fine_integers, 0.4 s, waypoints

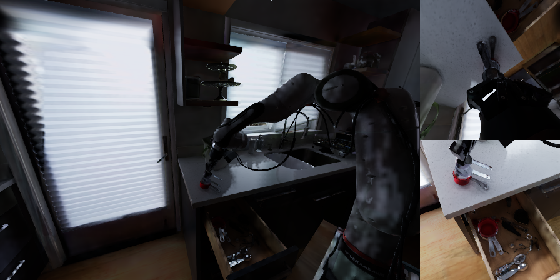R 630 174 110, 23 28 -93, -46 87 15, 4. Camera 36 606 525, 77 -58 -27, -60 -80 1
62993,17388,10995,-6442,27551,3211,357

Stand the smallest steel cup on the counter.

61235,16546,11944,-6564,27722,3266,11
